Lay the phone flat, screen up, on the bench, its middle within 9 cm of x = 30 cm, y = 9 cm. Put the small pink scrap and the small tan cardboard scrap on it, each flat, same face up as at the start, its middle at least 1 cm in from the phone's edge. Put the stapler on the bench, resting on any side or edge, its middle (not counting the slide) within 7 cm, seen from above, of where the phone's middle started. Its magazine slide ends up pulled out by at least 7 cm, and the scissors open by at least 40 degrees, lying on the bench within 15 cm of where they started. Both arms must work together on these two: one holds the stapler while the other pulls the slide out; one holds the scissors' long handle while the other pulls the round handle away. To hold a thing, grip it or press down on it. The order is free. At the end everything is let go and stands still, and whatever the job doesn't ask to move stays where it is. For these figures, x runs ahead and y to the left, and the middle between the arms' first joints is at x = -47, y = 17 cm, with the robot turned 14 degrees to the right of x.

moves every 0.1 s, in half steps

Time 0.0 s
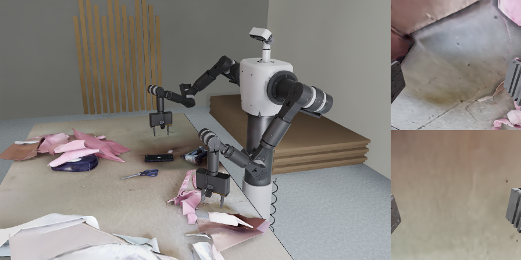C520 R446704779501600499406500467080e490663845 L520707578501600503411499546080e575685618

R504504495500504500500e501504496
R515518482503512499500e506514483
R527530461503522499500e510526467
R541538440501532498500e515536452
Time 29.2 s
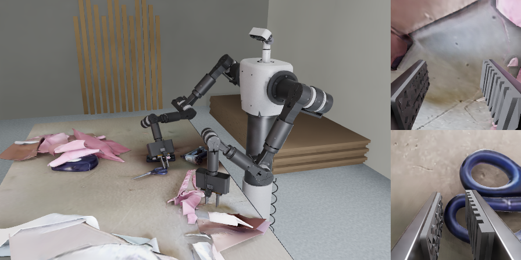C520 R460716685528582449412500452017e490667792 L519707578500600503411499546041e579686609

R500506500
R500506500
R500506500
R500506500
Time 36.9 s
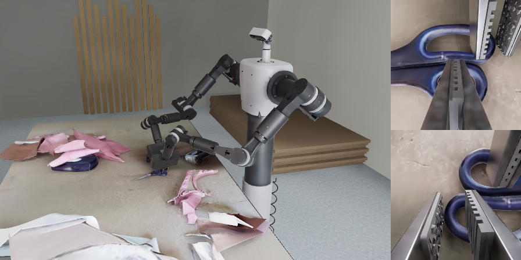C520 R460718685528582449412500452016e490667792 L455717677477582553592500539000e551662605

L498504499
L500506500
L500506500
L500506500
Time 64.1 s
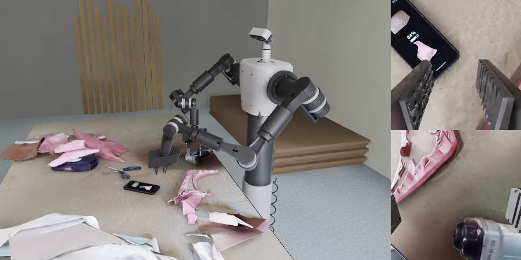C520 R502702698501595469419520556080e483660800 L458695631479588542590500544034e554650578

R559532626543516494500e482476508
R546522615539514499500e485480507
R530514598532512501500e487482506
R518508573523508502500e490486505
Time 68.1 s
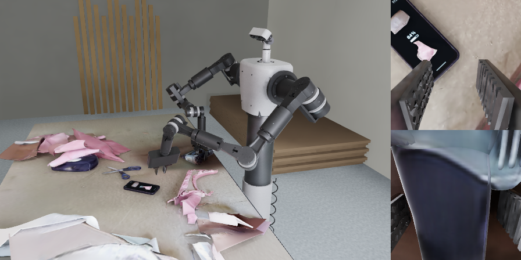C520 R510719725501600499428501569065e477651804 L458695631479588542590500544034e554650578

R500502500500502500460
R500500500500502500460
R500500500500500500460
R500500500500500500460
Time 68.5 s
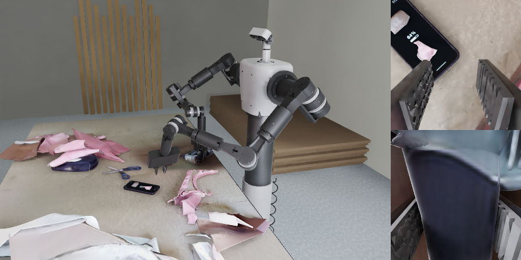C520 R510719724501600499428502569041e477651804 L458695631479588542590500544034e554650578

R500500500500500500460
R500500500500500500460
R500462500
R500424500
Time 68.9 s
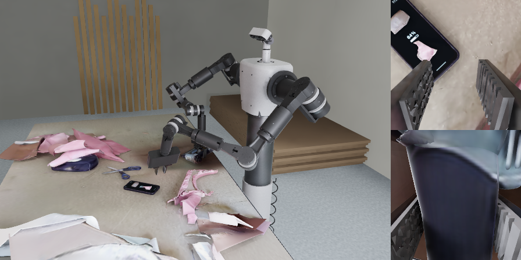C520 R511715725501600500428501570040e476650803 L458695631479588542590500544034e554650578

R496446494
R496482494
hold
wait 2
R493500495499504502490e501500498
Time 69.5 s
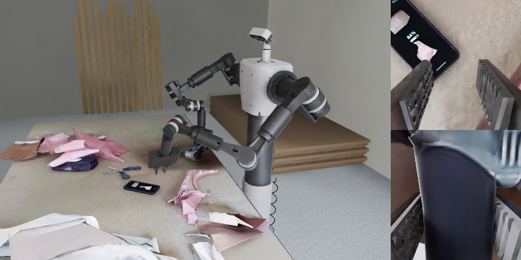C520 R510710725501600500429501570040e475647802 L458695631479588542590500544034e554650578

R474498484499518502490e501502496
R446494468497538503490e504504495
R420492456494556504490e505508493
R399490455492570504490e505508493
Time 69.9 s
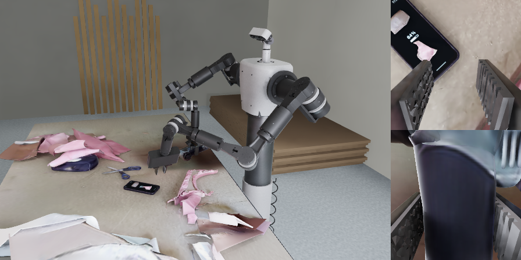C520 R497709717497600497455502589040e475648801 L458695631479588542590500544034e554650578

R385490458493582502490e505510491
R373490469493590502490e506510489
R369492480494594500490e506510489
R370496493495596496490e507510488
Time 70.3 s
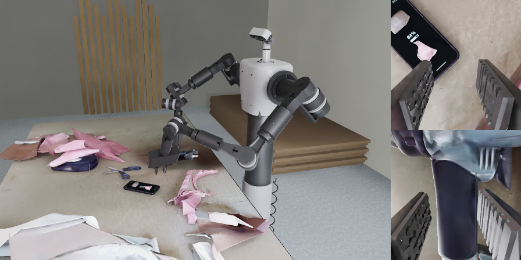C520 R469706711493600495522506597025e476650799 L458695631479588542590500544034e554650578

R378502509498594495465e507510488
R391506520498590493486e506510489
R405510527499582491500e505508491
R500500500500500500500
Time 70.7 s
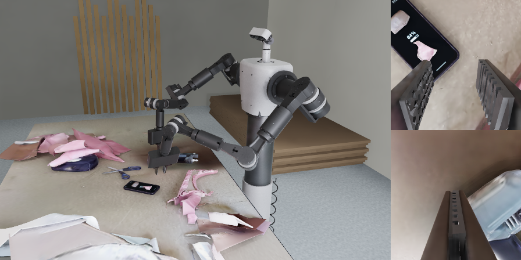C520 R450707714495600497569506572000e477651797 L458695631479588542590500544034e554650578

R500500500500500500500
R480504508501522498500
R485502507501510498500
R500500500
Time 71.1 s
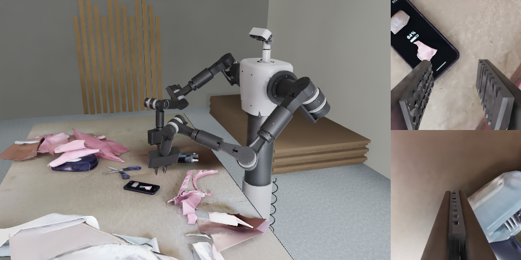C520 R449708715496600498573505568000e477652797 L458695631479588542590500544034e554650578

hold
R500486500500500500540
R500470500500500500540
R500476500500500500540
R498492499500500500530
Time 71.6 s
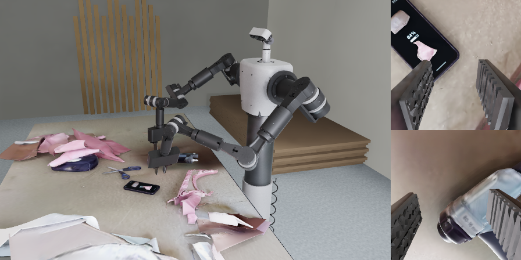C520 R449704715496600498573504569055e477650796 L458695631479588542590500544034e554650578

R498500499500500500515
hold
hold
hold
R515500495500490500500e499498502
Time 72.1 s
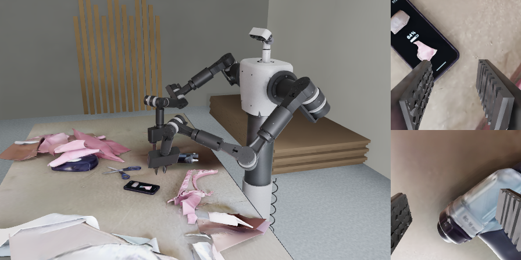C520 R450704715496600498572504570064e477650796 L458695631479588542590500544034e554650578

R549504482500462500500e497494501
R588510475503432499500e494488500
R612514479503420497500e492482499
R605516492503428497500e492484499
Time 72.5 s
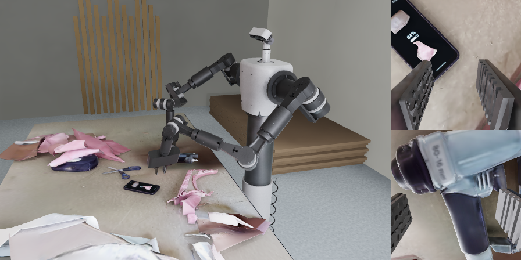C520 R468706711499600498532502595064e476648796 L458695631479588542590500544034e554650578

R570514502505452498500e494488500
R529506502503482499500e499494497
R506500500
hold
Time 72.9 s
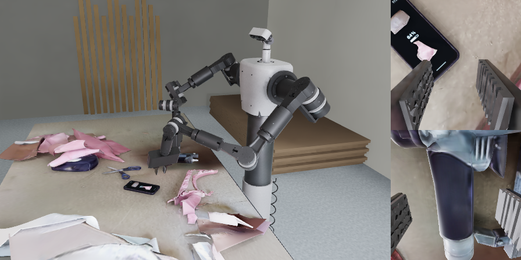C520 R475707711500600499517501599064e475647796 L458695631479588542590500544034e554650578

hold
hold
R498510499
R497518501
R499520504
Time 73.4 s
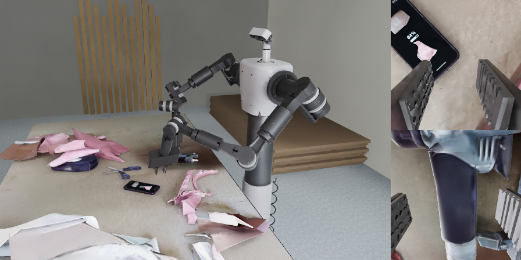C520 R474709711500600499517501598064e475647796 L458695631479588542590500544034e554650578

R501520503500498500500
R501516503
R501514503
R499514502
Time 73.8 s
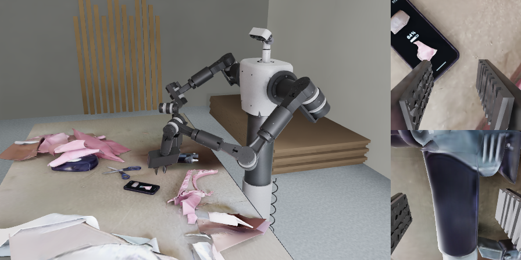C520 R474712711500600499517501599064e476648797 L458695631479588542590500544034e554650578

R500514500
R502512501
R502510501
R500510500
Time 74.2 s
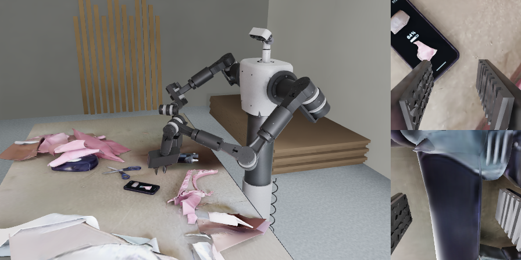C520 R474714711500600499517501599064e476649797 L458695631479588542590500544034e554650578

R500510500
R499508502
R502506501
R500506500
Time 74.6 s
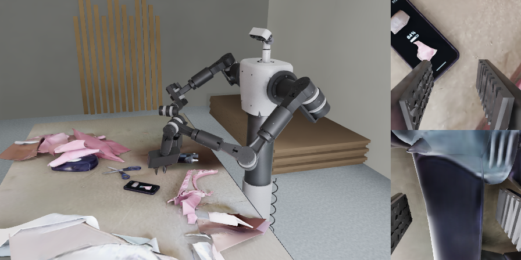C520 R474716711500600499517501599064e477650797 L458695631479588542590500544034e554650578

R500506500
R502506501
R502506501
R500506500
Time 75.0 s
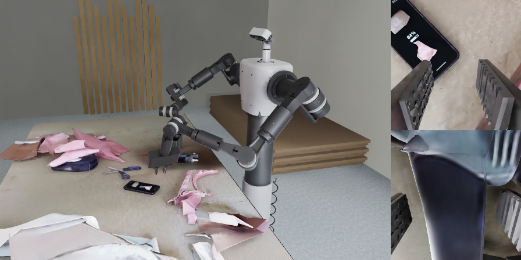C520 R474717711500600499517501599064e477650798 L458695631479588542590500544034e554650578

R500506500
R500506500
R502506501
R500504500
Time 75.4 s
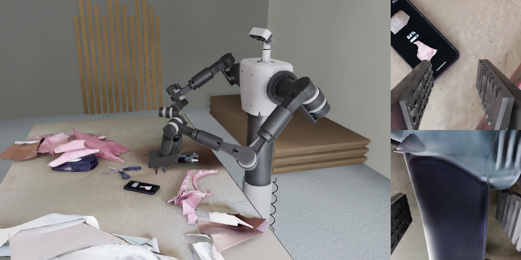C520 R474718711500600499517501599064e477651798 L458695631479588542590500544034e554650578

R500504500
R500506500
R502506501
hold
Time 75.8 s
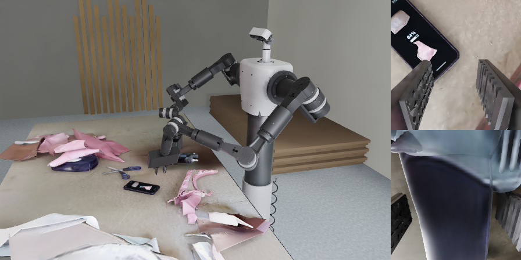C520 R474719711500600499517501599064e477651798 L458695631479588542590500544034e554650578

hold
hold
hold
R500500500500500500460
R500500500500500500460
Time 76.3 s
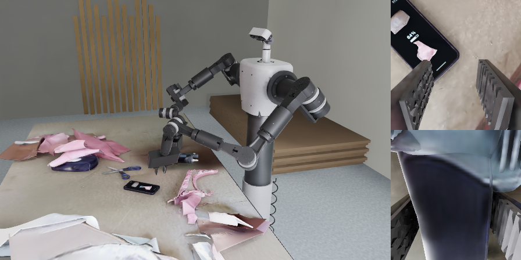C520 R474719711500600499517501599044e477651798 L458695631479588542590500544034e554650578

R500500500500500500460
R500500500500500500460
R500500500500500500460
R500500500500500500460
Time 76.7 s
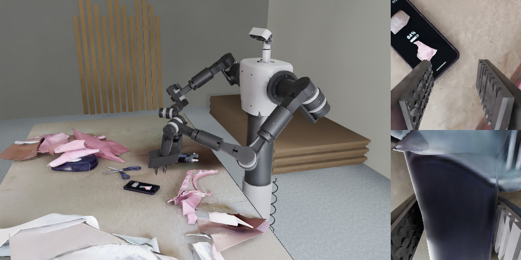C520 R474719711500600498517502599041e477651798 L458695631479588542590500544034e554650578

R500462500
R500424500
R495444496
R495480496
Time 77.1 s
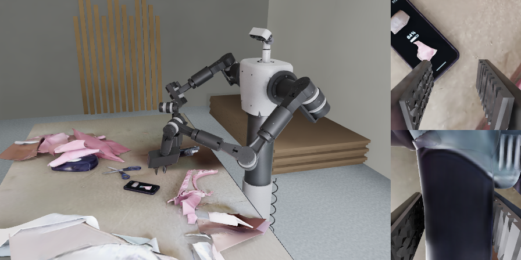C520 R475710711500600499517501599040e476648797 L458695631479588542590500544034e554650578

hold
hold
R480496497499512502490e501502496
R436492496497544503490e506512494
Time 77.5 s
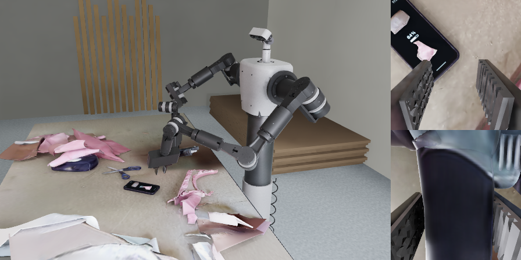C520 R471710711499600498525502597040e476649797 L458695631479588542590500544034e554650578

R391490501495580502490e514522492
R367494520496602501490e517528489
R372504541499606496490e519530490
R401514551501592492490e515526493
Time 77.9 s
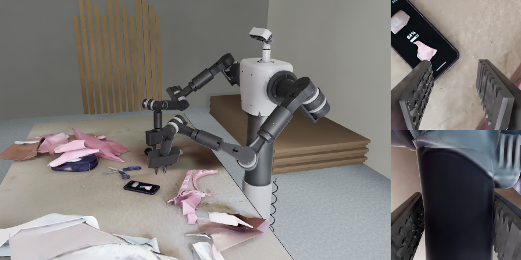C520 R445710717498600499583502556040e479653795 L458695631479588542590500544034e554650578

R443514539500558494490e510516497
R479506516499522497490e504508499
R497500503
hold
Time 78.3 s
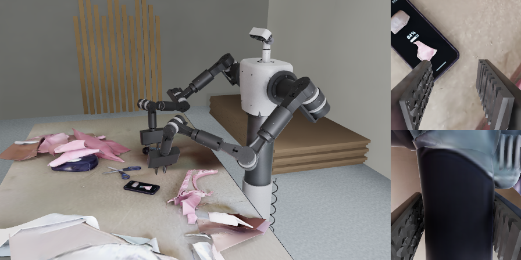C520 R440711720500600499592501540040e480655795 L458695631479588542590500544034e554650578

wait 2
R500508500
R500514500
R500516500
R500516500
